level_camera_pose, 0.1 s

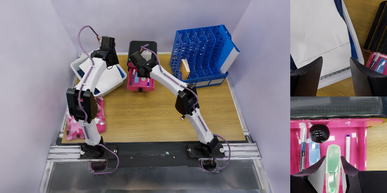R -8 823 631, 3 73 69, 100 2 -6, 26. L -217 746 656, -20 70 69, 95 -2 30, 52. Camera 962, 0 87 49, 100 0 0
R498706408503573569600502494026 L446687414480570569595498530052

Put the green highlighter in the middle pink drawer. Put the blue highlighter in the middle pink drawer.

R497711413503566575600504493015
